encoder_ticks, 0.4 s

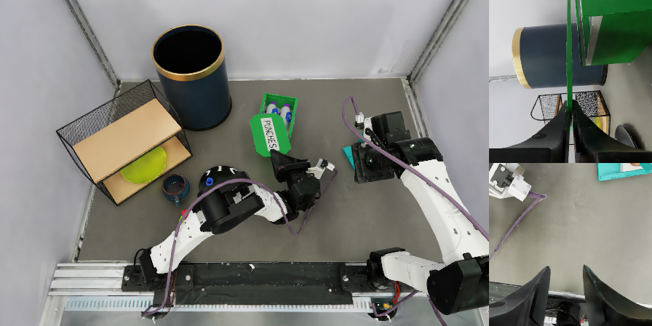R joints 11 67 64 -61 1 0, 237 -264 178, 42 8 -90, 17 -99 0, 37. L joints -65 137 75 57 -77 90, 355 -35 104, 98 21 -2, -4 7 -100, 4. Camera -157 31 965, 48 3 -87, 1 -100 -3
2168,2807,2771,1355,2056,2054,37,1309,3610,2904,2699,1177,3069,4

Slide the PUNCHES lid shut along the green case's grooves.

2168,2807,2771,1355,2056,2054,37,1255,3503,2704,2806,1237,3052,0
